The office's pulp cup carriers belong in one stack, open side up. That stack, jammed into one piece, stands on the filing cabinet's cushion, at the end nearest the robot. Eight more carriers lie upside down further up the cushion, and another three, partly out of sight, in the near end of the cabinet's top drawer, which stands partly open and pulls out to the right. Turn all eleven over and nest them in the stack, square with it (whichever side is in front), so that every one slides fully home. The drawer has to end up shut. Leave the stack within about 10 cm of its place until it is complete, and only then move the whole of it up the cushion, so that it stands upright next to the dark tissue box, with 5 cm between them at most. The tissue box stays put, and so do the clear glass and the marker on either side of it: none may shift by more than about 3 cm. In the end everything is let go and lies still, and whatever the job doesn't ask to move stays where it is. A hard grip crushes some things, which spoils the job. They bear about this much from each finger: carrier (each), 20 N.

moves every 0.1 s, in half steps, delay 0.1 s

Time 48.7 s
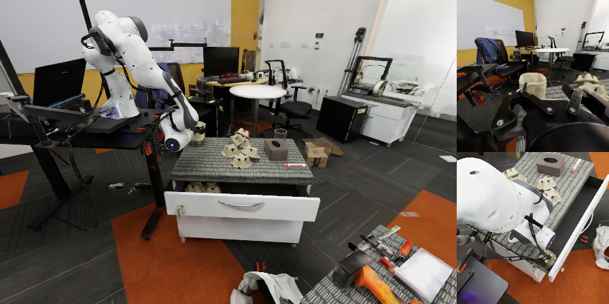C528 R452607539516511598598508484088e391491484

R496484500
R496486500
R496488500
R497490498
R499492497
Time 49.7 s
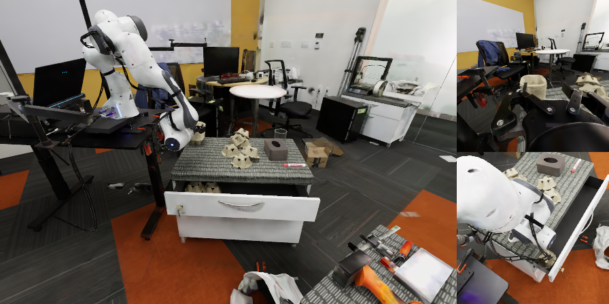C528 R451605539515509598598509484088e391490484

hold
hold
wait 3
R502500501493496452500
R502500501486492406500
R519502511478480411500
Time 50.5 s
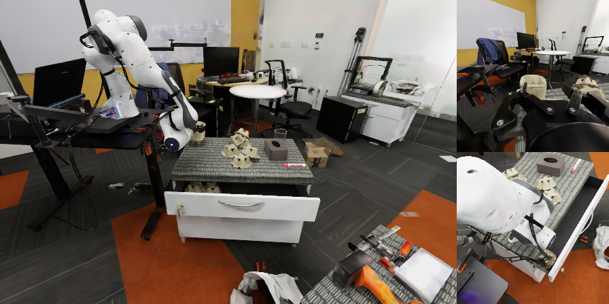C528 R451604539515508599599492486088e391489484

R536508521470474436500
R552514530464468458500
R562514537460462469500
R567514537457460475500
R567516537456460476500
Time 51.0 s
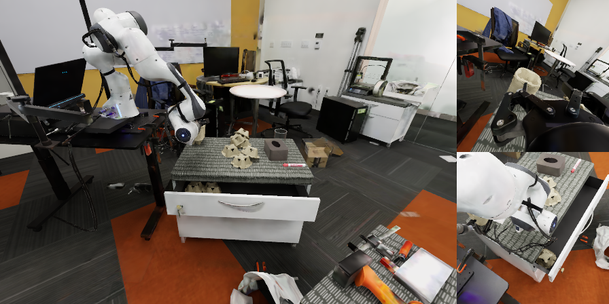C528 R458604544501523597592463508088e394486488

R566516534457462479500
R563518530457462479500
R564518526457464482500
R565518527457464482500
R566518525459466483500
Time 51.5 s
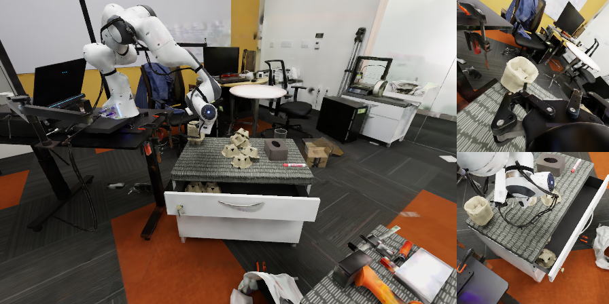C528 R468605551483549586581458540088e403479501

R568518526459466483500
R568518526459466483500e547488586
R568518526457466482500e545490589
R569520524457464482500
R569518524457464482500
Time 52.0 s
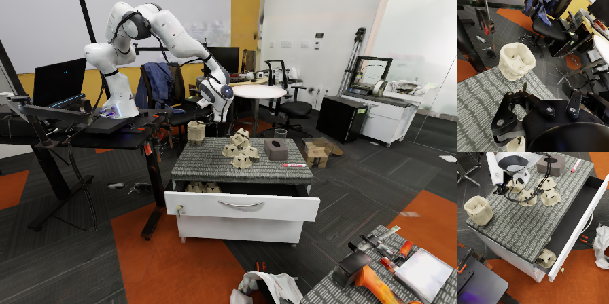C528 R478606557472570566565463567088e410476515

R571518525457464482500
R572518524457466482500
R572520524459466483500
R572520524459466483500
R574520525460466481500
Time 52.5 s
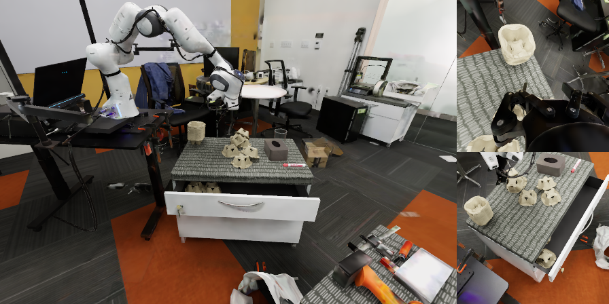C528 R489607563468586539543477587088e416474530

R575522526460466481500
R576524529460466481500
R578528530460464481500
R578532532460464481500
R580536533460464481500
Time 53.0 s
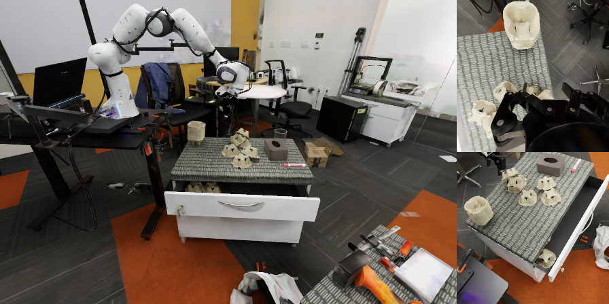C528 R499606567473596509520497598088e418476544

R582538534460464481500
R583538533460464481500
R583540533460464481500
R581538532462464482500
R562534525472474488500
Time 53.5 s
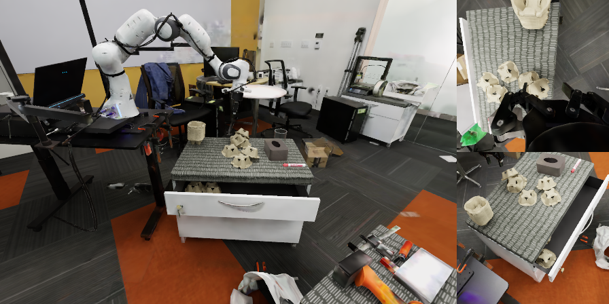C528 R511609573485597480499520598088e421482558

R559534523474476489500
R554532518474478489500
R553532517474478489500
R541530517479484492500
R534532518482486494500
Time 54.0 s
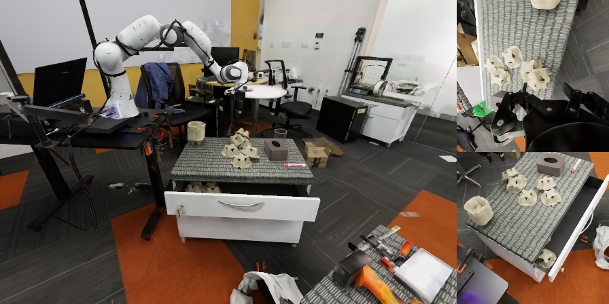C528 R518611576495594466488534593088e421489566

R531530514482486494500
R531530511482486494500
R529532510482486494500
R527532513482486494500
R527532513482486494500
